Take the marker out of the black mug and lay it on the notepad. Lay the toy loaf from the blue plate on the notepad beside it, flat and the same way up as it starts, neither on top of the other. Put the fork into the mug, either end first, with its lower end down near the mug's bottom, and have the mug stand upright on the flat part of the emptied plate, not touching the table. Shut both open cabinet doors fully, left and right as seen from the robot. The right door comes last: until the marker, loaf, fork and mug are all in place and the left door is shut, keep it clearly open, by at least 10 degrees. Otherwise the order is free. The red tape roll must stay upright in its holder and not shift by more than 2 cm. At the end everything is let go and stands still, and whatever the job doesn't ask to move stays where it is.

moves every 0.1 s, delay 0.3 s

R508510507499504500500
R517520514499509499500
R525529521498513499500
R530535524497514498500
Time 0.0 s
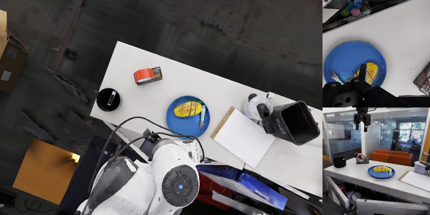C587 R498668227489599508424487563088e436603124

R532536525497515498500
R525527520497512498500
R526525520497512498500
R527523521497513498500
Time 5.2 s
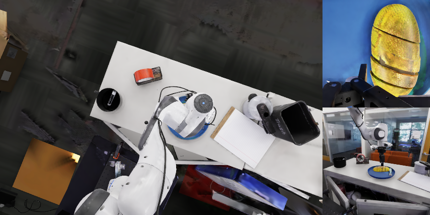C587 R536740259502600498484502599088e469614180

R496515498502500502500
R496512498502500502500
R496511498503500502500
R496510498503500502500
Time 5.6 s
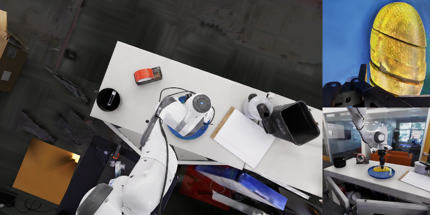C587 R537746259502600498484502599088e471616182

R496511498502500502500
R496511497
R496510497
R497507498502500502500
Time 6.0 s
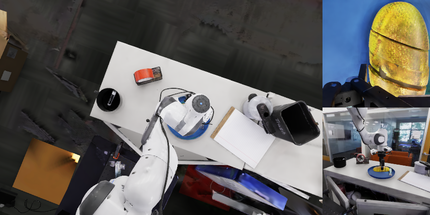C587 R537749259502600498485502599088e472618184

R497504498503500502500
R497502498503500502500
R497501498503500502500
R497501497
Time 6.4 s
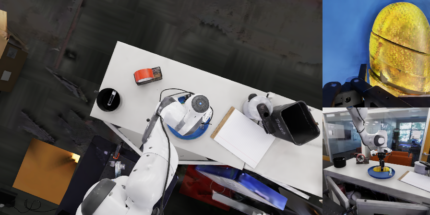C587 R536751259501600498485503599088e472619185

R497501497
R497500496
R498499497
R498497498
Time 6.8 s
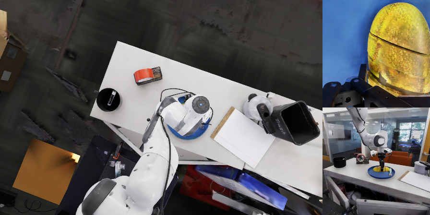C587 R536752259500600499485501599088e473619185

R498496499
R498496500
R499497500
hold
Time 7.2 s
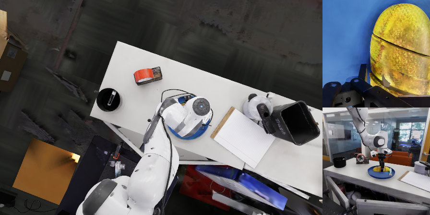C587 R536752259500600500485500599088e473619184

hold
hold
hold
R500501499499500500460
